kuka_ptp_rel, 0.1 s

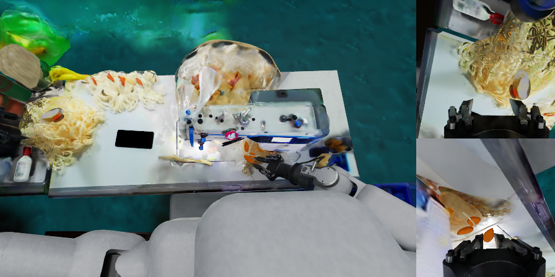R joints -147 12 75 138 -133 16 12, 274 -142 59, 39 61 -69, -84 54 0, 19. L joints 83 32 -10 -61 113 22 -79, 377 609 211, 11 -32 -94, 94 34 0, 64. Camera 106 29 945, 28 -1 -96, -4 -100 0

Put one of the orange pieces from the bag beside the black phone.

R: PTP_REL {A1 0.38, A2 -3.47, A3 -0.26, A4 0.24, A5 0.93, A6 0.09, A7 -0.69}
R: GRIP(5.1)
L: GRIP(64.3)
